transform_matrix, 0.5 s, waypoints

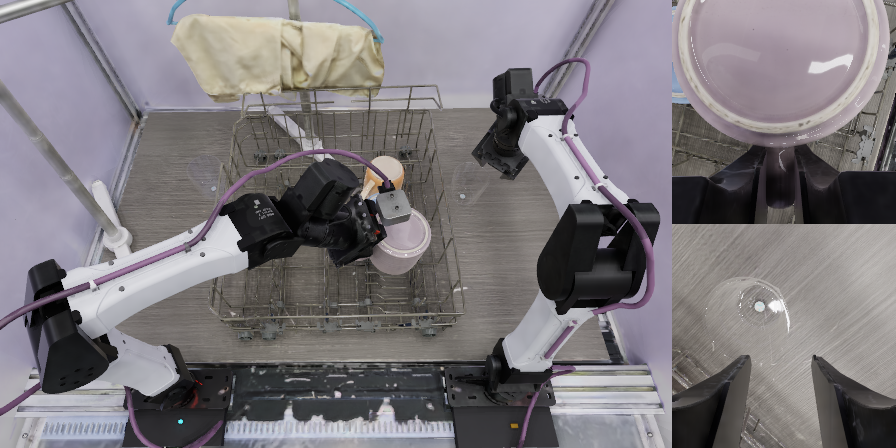R 417 -338 169, 43 -33 -84, -66 -75 -5, 44. L 204 -55 225, 23 -72 -65, -96 -26 -5, 15. Camera -111 -6 856, 50 1 -87, -1 -100 -1
right matrix: 0.614 -0.661 0.431 0.417 -0.578 -0.748 -0.325 -0.338 0.537 -0.049 -0.842 0.169; gripper: 0.044
left matrix: 0.135 -0.963 0.232 0.204 -0.640 -0.264 -0.722 -0.055 0.757 -0.051 -0.652 0.225; gripper: 0.015

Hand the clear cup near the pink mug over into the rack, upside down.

right matrix: 0.618 -0.662 0.425 0.416 -0.578 -0.748 -0.325 -0.338 0.533 -0.045 -0.845 0.169; gripper: 0.045
left matrix: 0.179 -0.964 0.197 0.196 -0.683 -0.266 -0.680 -0.044 0.708 -0.013 -0.706 0.205; gripper: 0.000
